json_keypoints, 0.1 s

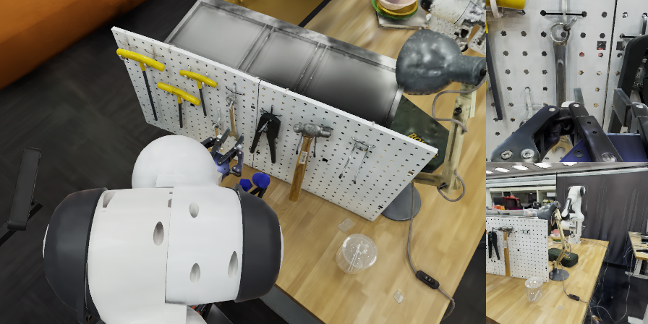R 485 348 265, 96 26 0, 26 -96 1, 36. Camera 136 -16 1057, 35 33 -88, 70 -72 1
{"arm": {"points": [369.5, 315.8, 264.4, 477.8, 374.4, 264.5, 492.5, 320.8, 264.8]}}

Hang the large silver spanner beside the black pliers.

{"arm": {"points": [386.5, 347.8, 269.2, 492.4, 410.8, 268.2, 509.3, 357.6, 269.0]}}
